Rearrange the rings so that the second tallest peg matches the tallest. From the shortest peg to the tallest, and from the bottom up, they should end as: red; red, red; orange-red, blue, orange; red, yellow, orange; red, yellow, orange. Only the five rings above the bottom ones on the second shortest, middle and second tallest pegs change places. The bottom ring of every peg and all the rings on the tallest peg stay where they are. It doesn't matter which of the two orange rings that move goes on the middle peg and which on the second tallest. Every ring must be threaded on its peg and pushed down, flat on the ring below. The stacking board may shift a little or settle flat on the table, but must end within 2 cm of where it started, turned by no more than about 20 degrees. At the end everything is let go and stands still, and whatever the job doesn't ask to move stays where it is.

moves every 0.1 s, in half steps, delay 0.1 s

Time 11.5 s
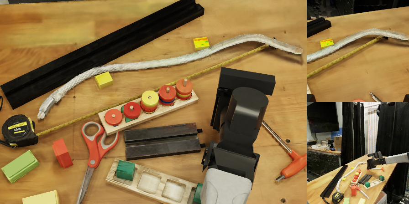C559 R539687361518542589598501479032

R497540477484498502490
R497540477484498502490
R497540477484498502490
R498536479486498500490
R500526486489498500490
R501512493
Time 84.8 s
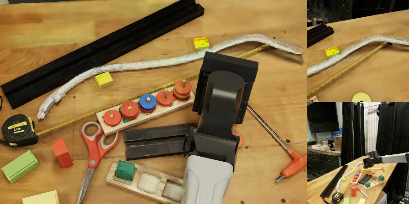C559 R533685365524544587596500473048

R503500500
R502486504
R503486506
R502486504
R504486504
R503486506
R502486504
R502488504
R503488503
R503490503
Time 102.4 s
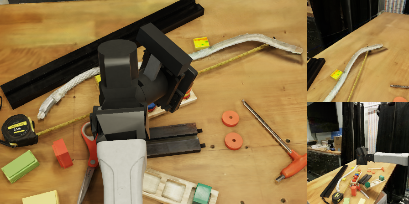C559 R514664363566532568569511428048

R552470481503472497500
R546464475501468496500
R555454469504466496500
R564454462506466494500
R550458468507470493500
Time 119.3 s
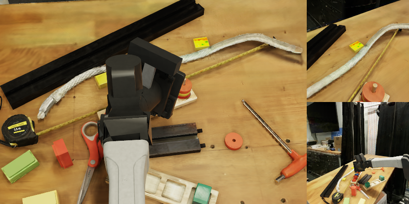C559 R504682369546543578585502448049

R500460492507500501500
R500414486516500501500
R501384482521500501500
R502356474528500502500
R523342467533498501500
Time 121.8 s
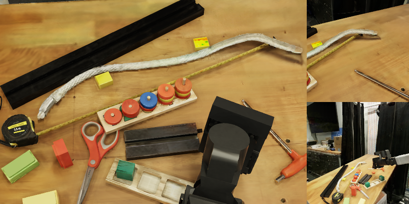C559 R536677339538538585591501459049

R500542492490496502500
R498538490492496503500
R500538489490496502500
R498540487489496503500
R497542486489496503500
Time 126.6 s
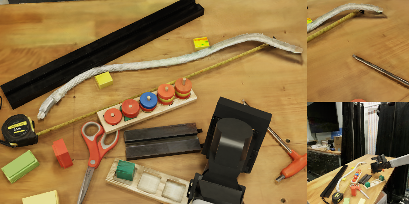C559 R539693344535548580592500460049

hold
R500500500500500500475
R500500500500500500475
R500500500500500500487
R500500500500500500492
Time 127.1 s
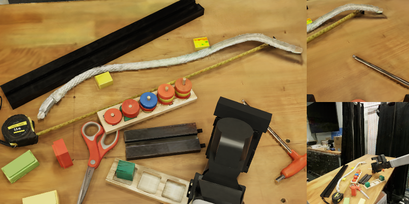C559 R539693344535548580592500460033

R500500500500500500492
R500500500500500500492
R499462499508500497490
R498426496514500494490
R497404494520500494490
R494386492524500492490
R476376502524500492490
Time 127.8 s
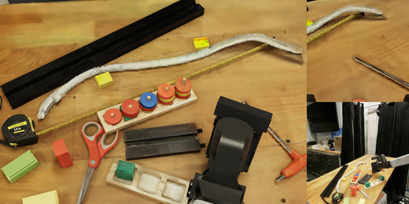C559 R539691344535547581592500460033

R456382514524500492490
R435404524521502495490
R413426527516502498490
R421440521514504500490
R425444517513506501490
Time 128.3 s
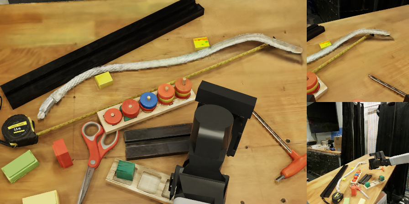C559 R529679350535538586593501462033

R432454513510508501490
R435462510509508503490
R425468511507508501490
R421478507506508503490
R428486506503508503490
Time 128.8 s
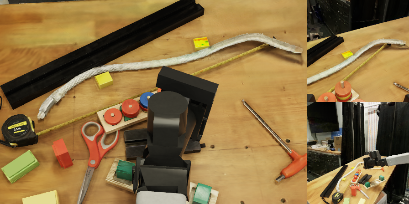C559 R514672355535532588593504462033

R436496503500508503490
R449504501497508503490
R459514497496508502490
R465518494493506502490
R476528491492506500490
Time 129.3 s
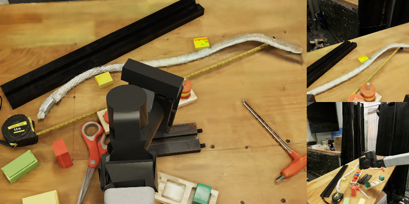C559 R501668357535528589592506462033

R483530492490506502490
R490534490489506500490
R490536490489504500490
R487536490489504500490
R486536489489502500490
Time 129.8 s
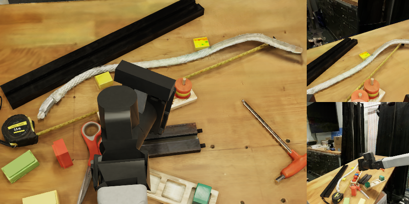C559 R499671358536529589592506460033

R487534490489502500490
R488530489489502500490
R491528489490502499490
R491524489490502499490
R491522489490502499490
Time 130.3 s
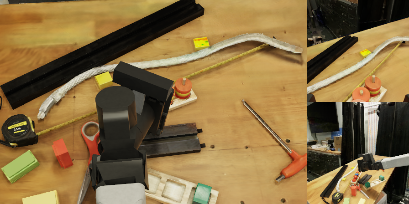C559 R499673358537530588592506460033

R490522487490502499490
R491522489490502499490
R493520487492500500490
R497516492493500502490
R501512493
R503508494
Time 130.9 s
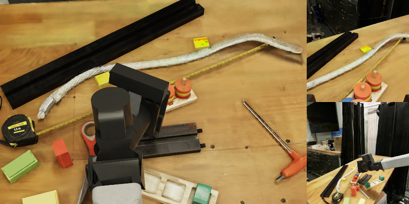C559 R497675357537533587591504460033

R503504497
hold
hold
hold
R492484526506498500490
R484468551510498501490
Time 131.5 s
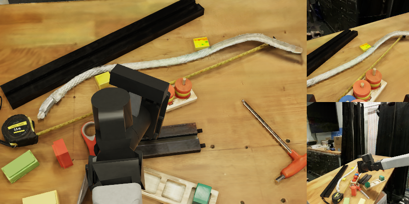C559 R497675357537534587591504460032

R485478550508498500490
R488492533504498501490
R489508512
R490510510500498500490
R490510510499498499490
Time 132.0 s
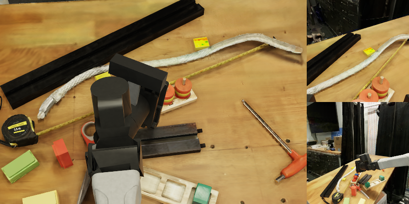C559 R497675362537533587591505460032

R490510510
R490510510499498499490
R492508509
R490502507
R490496507
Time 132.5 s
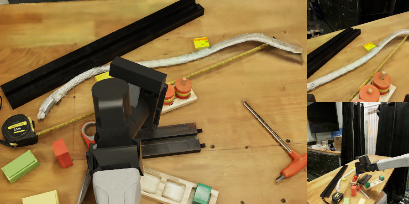C559 R496679363537535586591504460032

R492492506
R492492506
R492492506
R492492506
R493492507
R496492507
R499492507
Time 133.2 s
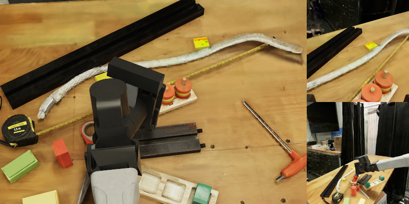C559 R495680363536535586592504460032

R500490506
R500490503
R500492503
R501494501
R501496501
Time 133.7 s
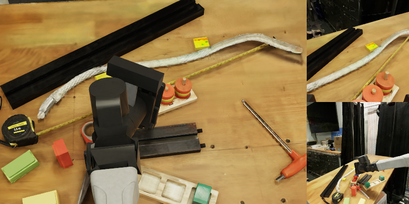C559 R495679363536535587592504460032

R501496501
R501496501
R501496501
R501496501
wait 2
R500504500
R500512500497500500490
R500522500
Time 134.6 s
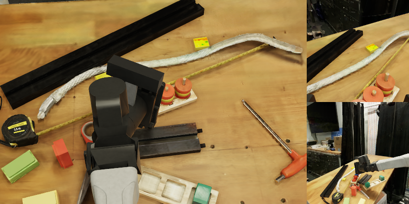C559 R495679364536534587592504460032

R500530500493500499490
R500540500490500499490
R500546500490500499490
R500544503490500499490
R499542504490500499490
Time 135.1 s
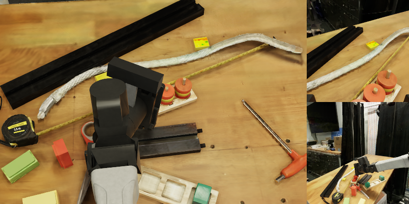C559 R495682365536535586592504460032

R500536503490500499490
R500520497494500500490
R497502492497498500490
R498504490
R497504492
R497504492
R497504492
R497504492
R498504490
R497504492
R498504490
R498504490
R497504492
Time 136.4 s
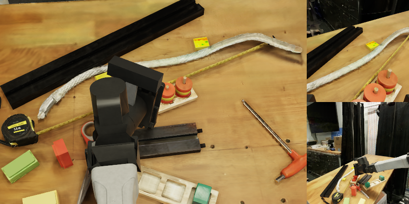C559 R495682366537535586591503460032

R497504492
R498504493
R498504493
R500504494
R498502496
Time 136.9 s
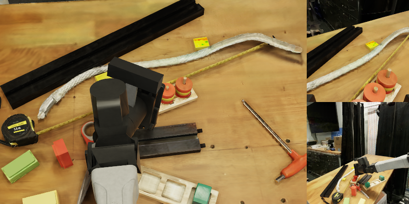C559 R495682365537535586591503460032

R500504497
R500504497
R500504497
R500502497
R500504497
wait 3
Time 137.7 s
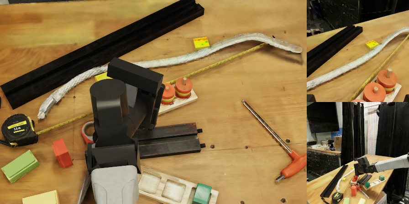C559 R495682365537535586592503460032

R500502500497500500517
R500502500497500500517
R500502500499500501513
R500488508506502500500
R500488508506502500500
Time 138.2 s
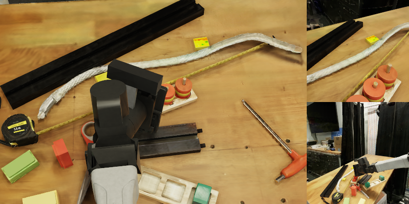C559 R495684363536538585592502461049

R500488508506502500500
R500488508506502500500
R502448504514502503500
R503408497523502502500
R501384493526502502500
R503364489530502504500
R497366475524500507500
R491380463514500508500
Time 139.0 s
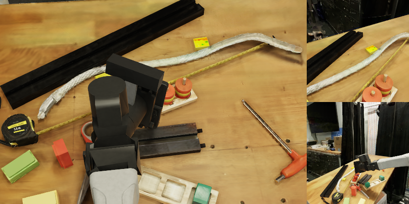C559 R495674362535533588592505461049

R480396440499498513500
R470410419489496517500
R467440410481494517500
R470468410475496517500
R478520440472496515500
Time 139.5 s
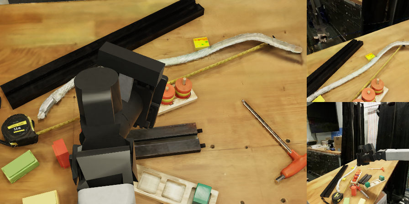C559 R492656351533536587592509462049

R482558466471498511500
R486562483476500508500
R489562497480500506500
R487562507485500505500
R489564514487500505500
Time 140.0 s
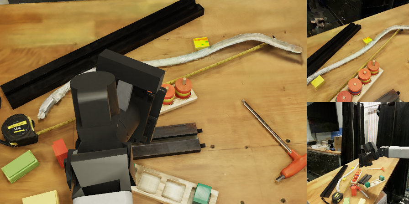C559 R491660344531548582592507461049

R489560514489500503500
R489556514490500504500
R490552513490500504500
R489554512490500504500
R489554512490500504500
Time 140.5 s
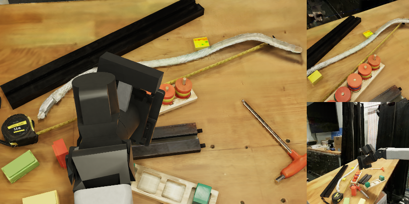C559 R491664345531552580592505461049

R490554513490500504500
R490550510492500503500
R490546510492500503500
R492540509494500503500
R492538509494500503500
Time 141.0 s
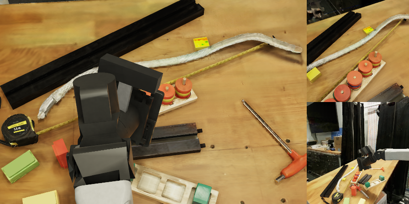C559 R490667345531553579592504461049

R492538509494500503500
R492538509494500503500
R493534507494500503500
R493524504
R496512502
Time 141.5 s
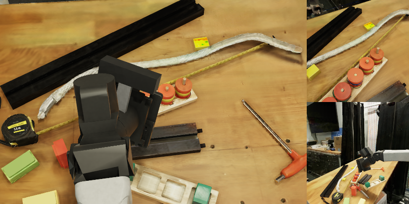C559 R490671346530556577592504461049

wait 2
R500496503
R500496503
R500496503
R500496503
R500496503
R500496503
R500496503
R500496503
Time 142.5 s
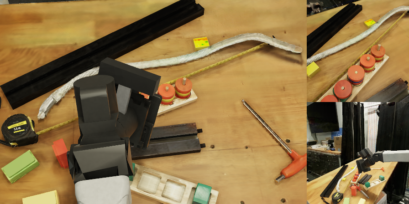C559 R489672346530556577592504461049

hold
hold
hold
hold
hold
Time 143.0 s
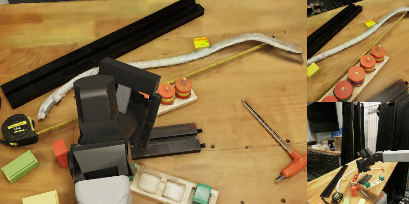C559 R489672346530556577592504461049

hold
hold
hold
hold
hold
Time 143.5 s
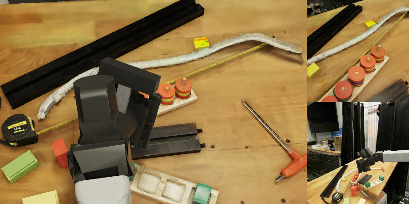C559 R489672346530556577592504461049

hold
hold
hold
hold
hold
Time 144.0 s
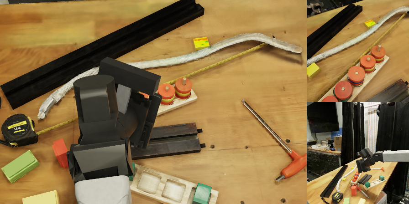C559 R489672346530556577592504461049

done
